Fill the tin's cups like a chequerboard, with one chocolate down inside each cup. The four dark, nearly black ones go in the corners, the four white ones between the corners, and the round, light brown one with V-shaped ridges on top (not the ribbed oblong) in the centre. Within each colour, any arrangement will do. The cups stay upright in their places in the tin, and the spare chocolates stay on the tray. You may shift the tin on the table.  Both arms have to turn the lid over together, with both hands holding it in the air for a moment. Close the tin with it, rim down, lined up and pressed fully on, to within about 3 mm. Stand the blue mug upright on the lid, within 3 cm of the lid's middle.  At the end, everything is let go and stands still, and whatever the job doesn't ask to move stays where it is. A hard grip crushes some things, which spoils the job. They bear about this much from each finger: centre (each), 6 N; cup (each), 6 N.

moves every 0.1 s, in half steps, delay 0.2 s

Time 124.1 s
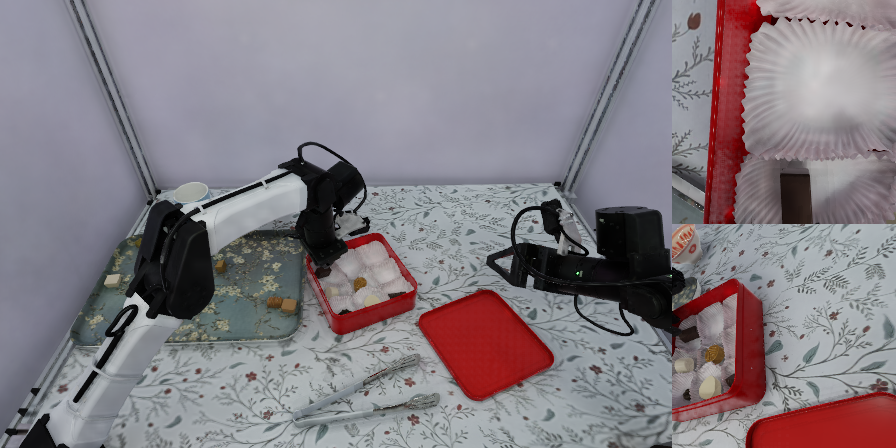C541 R573631367449552568584548526092 L492658394503597523551519416025

L373440508511464485500
L350450520513454483500
L340458522513450483500
L342454520515450481500
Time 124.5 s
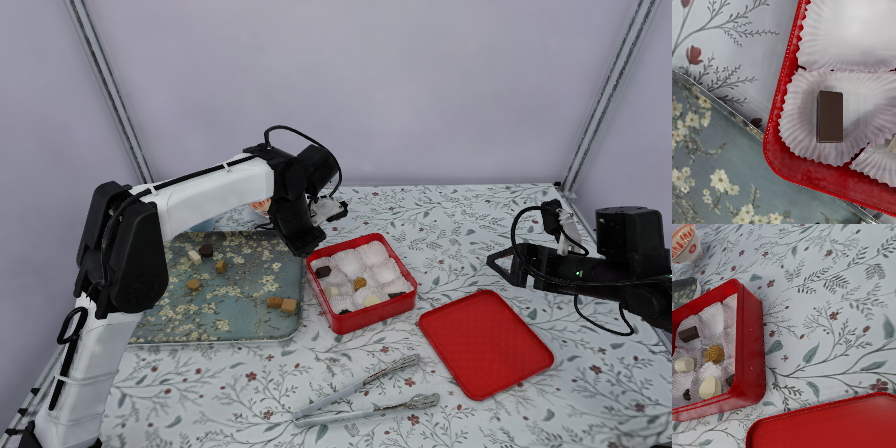C541 R573631367449552568584548526092 L482647392505596527558520421025

L348454520517452481506
L349460514515452483506
L347464514513452483506
L345466512513454485500
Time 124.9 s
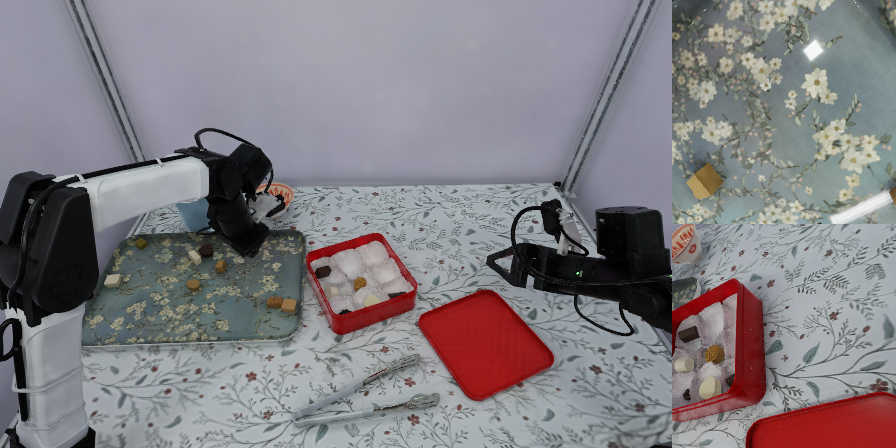C541 R573631367449552568584548526092 L451646392500596529580518442028

L343470508513454485500
L341472506511454487500
L343472506511456487500
L343472506511456489500
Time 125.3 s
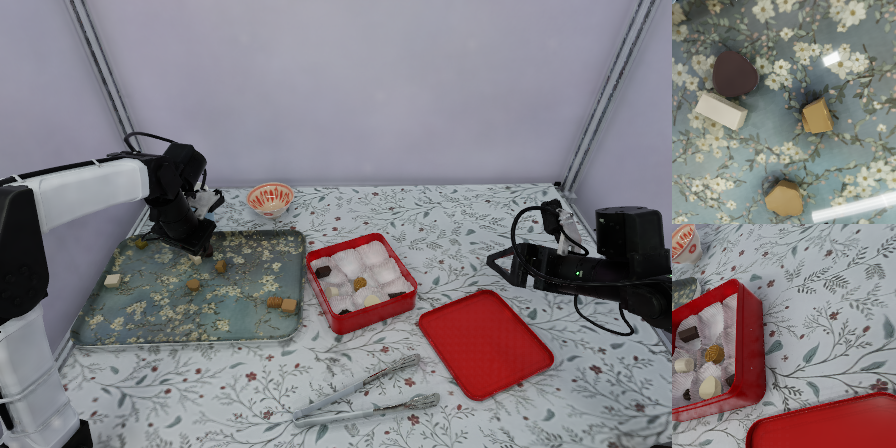C541 R573631367449552568584548526092 L425645392496595530593514466032

L344476502511456489505
L346476498509458489505
L362482499509462491500
L378488502508468493500
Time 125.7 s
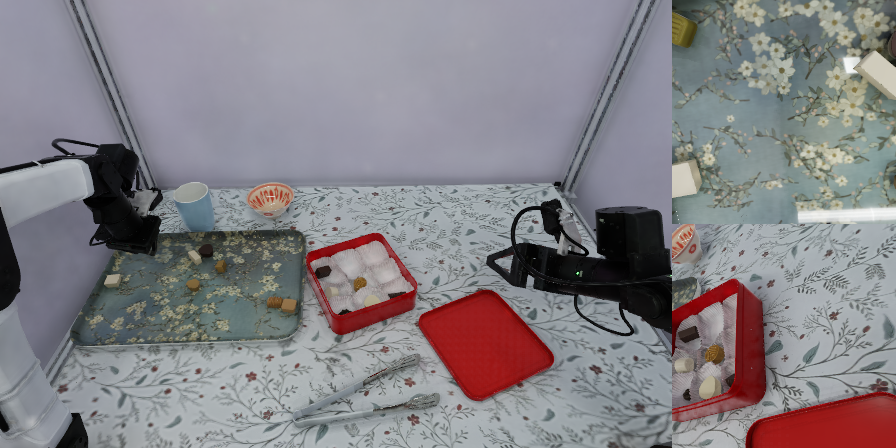C541 R573631367449552568584548526092 L398645392492595529599510491035

L415502509508478495500
L443516516508486495500
L471526518508494497500
L487532517508498497500
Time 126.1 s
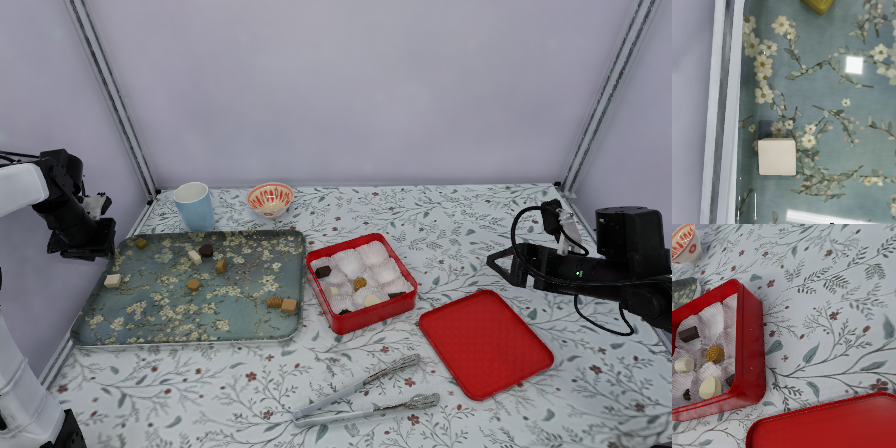C541 R573631367449552568584548526092 L379647390490595528599508510036

L495524512506500498500
L497516508
L495502510
L496498506
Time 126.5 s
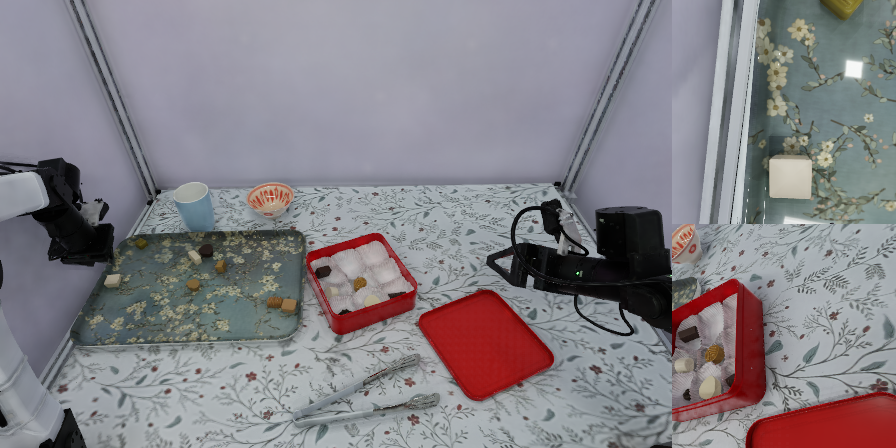C541 R573631367449552568584548526092 L377651391490595529599507512036

L498500504
hold
hold
hold
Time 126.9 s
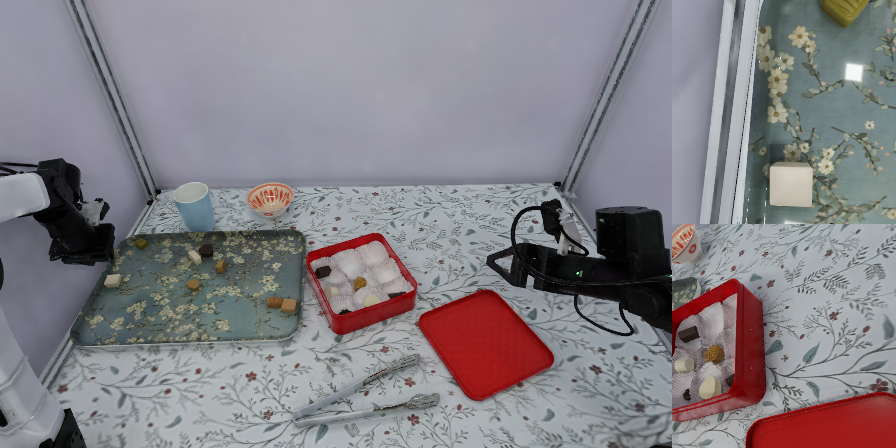C541 R573631367449552568584548526092 L377651392490595531599507512036

hold
hold
hold
hold
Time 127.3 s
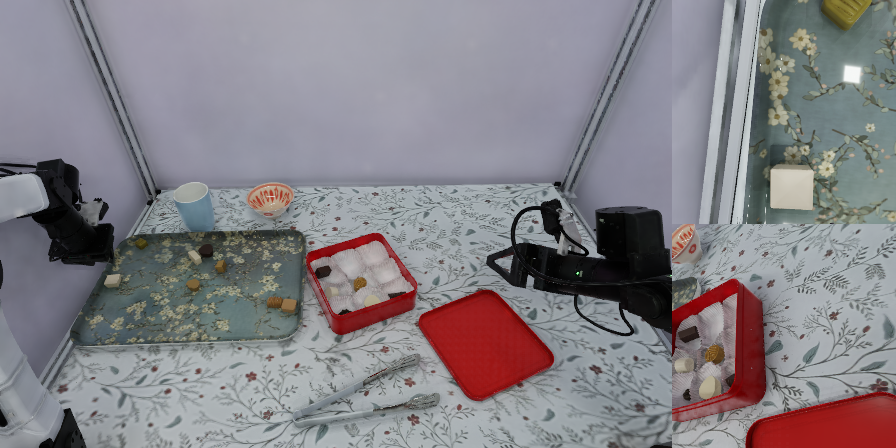C541 R573631367449552568584548526092 L377651392490595531599506513036

L498518498500502500500
L498536498
L498542498500504500500
L498540502
L497532508
L497526510504504502500
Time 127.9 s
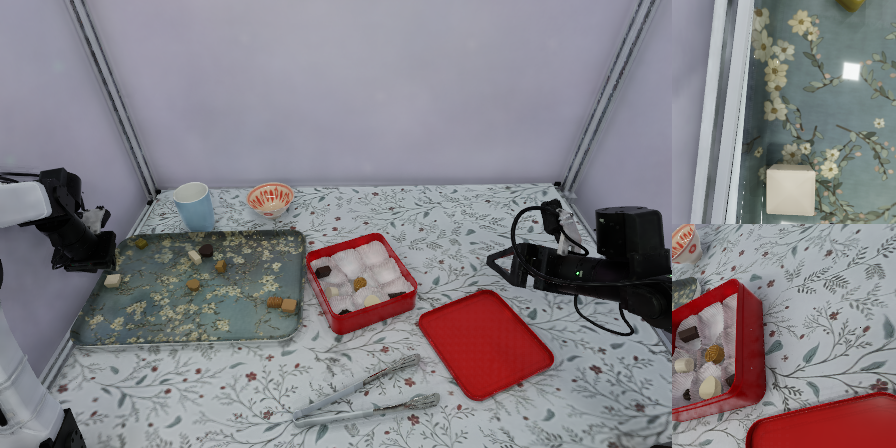C541 R573631367449552568584548526092 L377656391491595530599505513036

L497520508
L498518506
L498518506
L498520504
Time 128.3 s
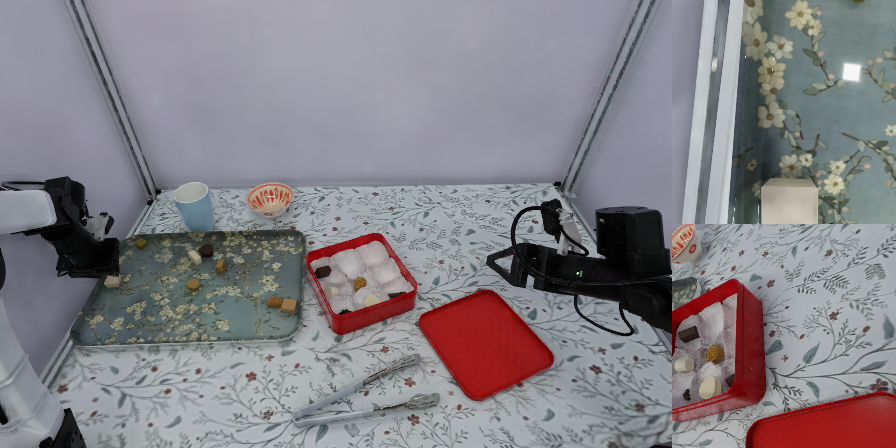C541 R573631367449552568584548526092 L377660391491595531599505512036

L498522504
L498518502
L498512504
L498506504
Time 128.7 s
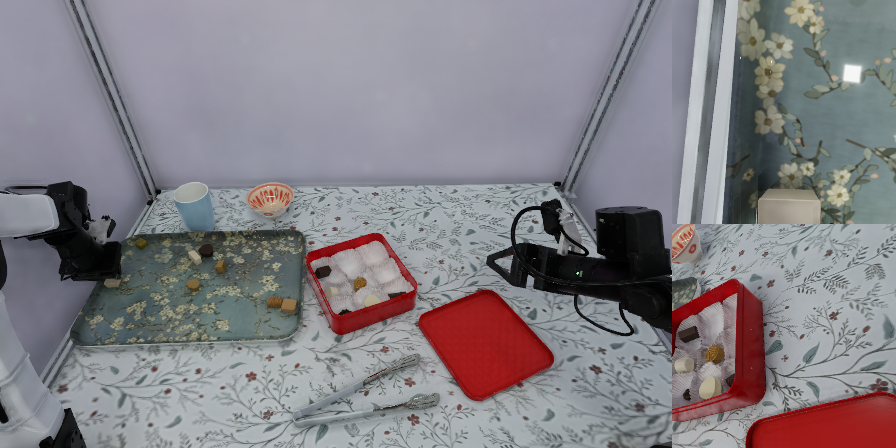C541 R573631367449552568584548526092 L377663391491594532599505512036

L500504502
L500504502
L500504500498502502495
L500504500498502502495
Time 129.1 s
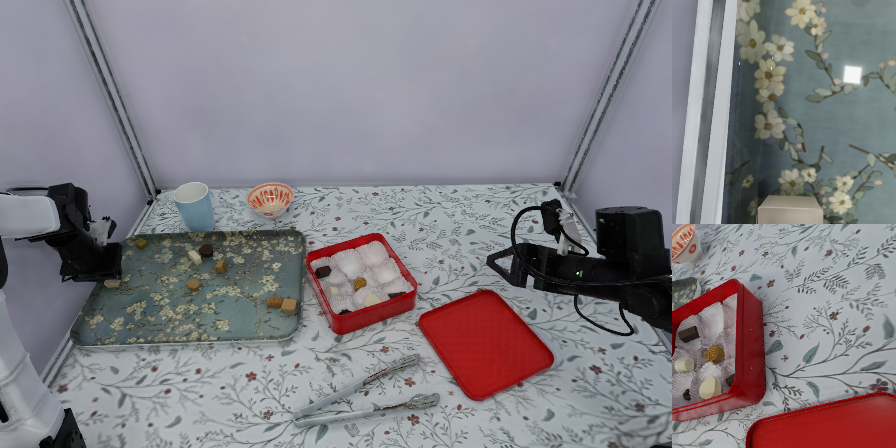C541 R573631367449552568584548526092 L376664392491594532599505512036

L500502500498502502495
L500500500500502502495
L500498500500500502495
L500498502500500500495
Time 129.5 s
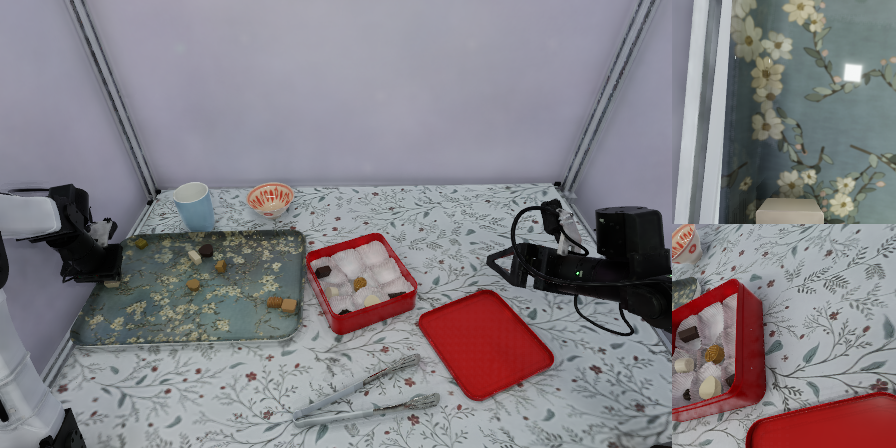C541 R573631367449552568584548526092 L376664392491594531599506511031

L500498500500500500495
L500498500500500500495
L500498500500500500495
L500498500500500500509
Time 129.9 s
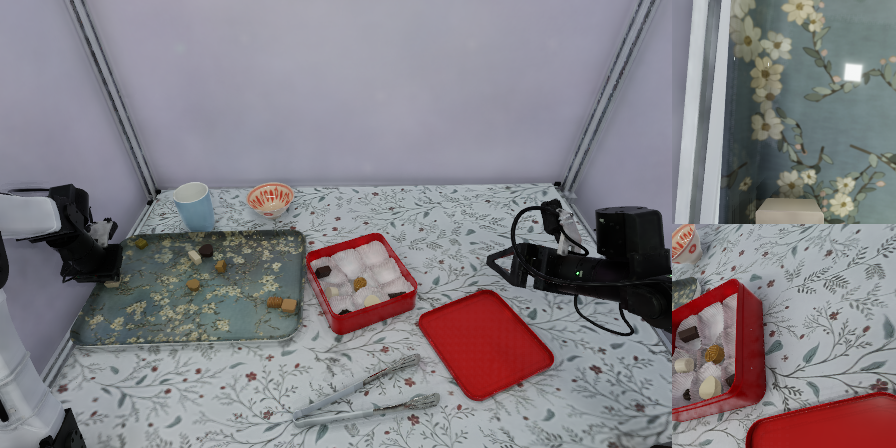C541 R573631367449552568584548526092 L376664392491595531599506511027

hold
hold
hold
L500460502
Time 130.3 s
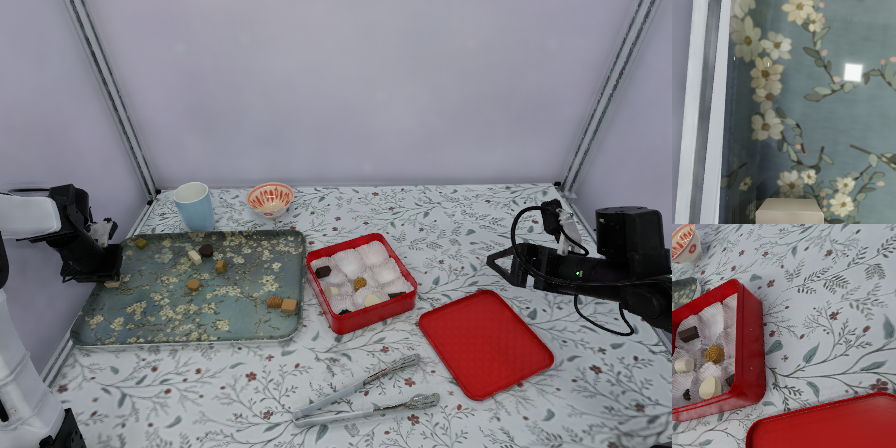C541 R573631367449552568584548526092 L376664392491595531599506511027

L500420502
L514388503
L528366506506502500500
L570384501508504501500
L608412497506506498500
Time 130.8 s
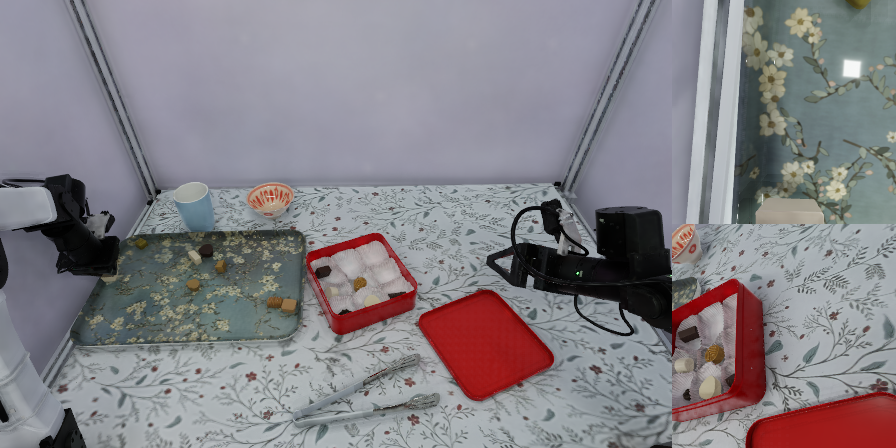C541 R573631367449552568584548526092 L376658393491595530599506511027

L648446498506508496500
L664464499506506494500
L664472499508502495500
L663476496508498495500
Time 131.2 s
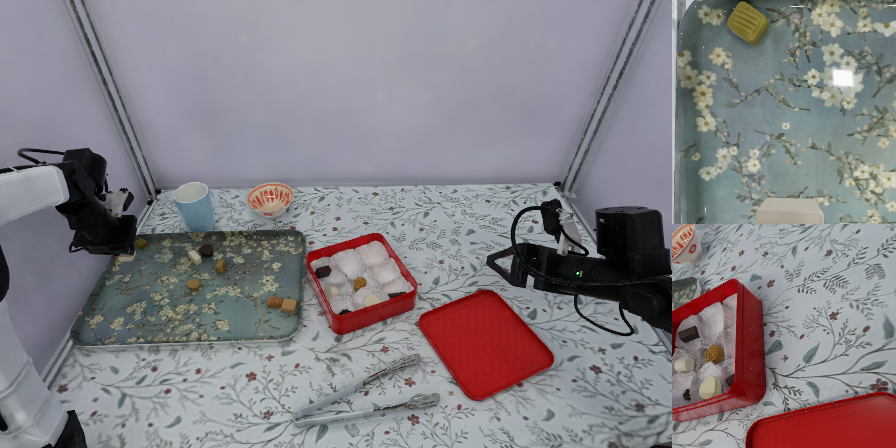C541 R573631367449552568584548526092 L393646394495594534600505502027

L658478498510496495500
L658476502512496493500
L658474510514496493500
L659472520516496493500
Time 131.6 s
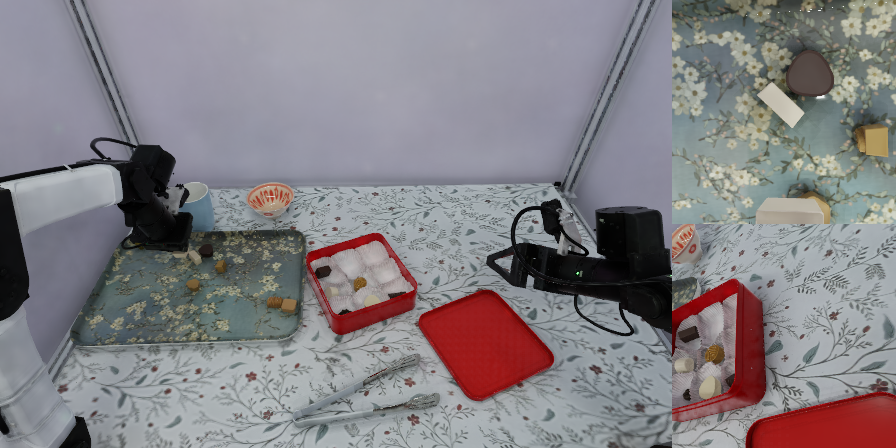C541 R573631367449552568584548526092 L422645394500593536600502494027

L661474528516496493500
L661480528514496493500
L661482524514496493500
L659480522514496493500
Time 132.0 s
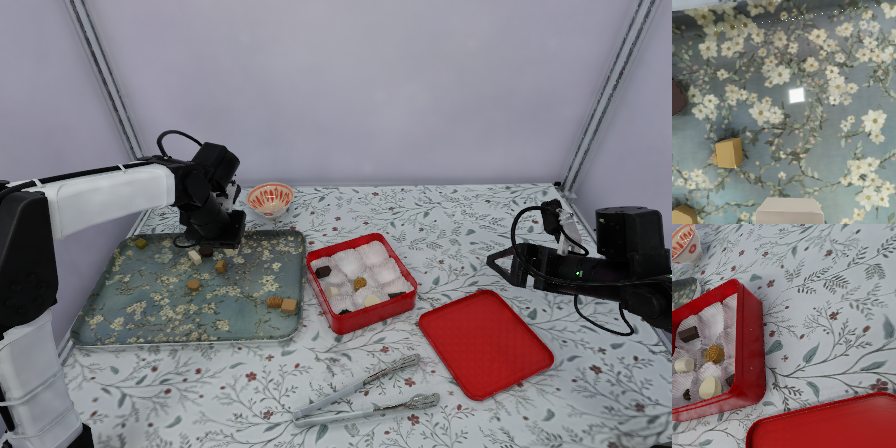C541 R573631367449552568584548526092 L449644395505591540599500487027

L659480516512498493500
L657482514510498495500
L651484514510498495500
L646486511508498497500
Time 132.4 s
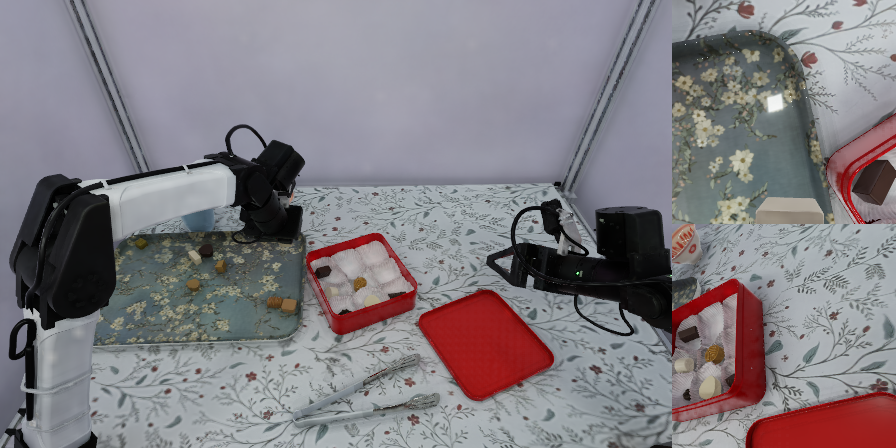C541 R573631367449552568584548526092 L476642398511589545598497482027

L614500505504498500500
L588512504
L540534497497494510500
L512546497493492512500
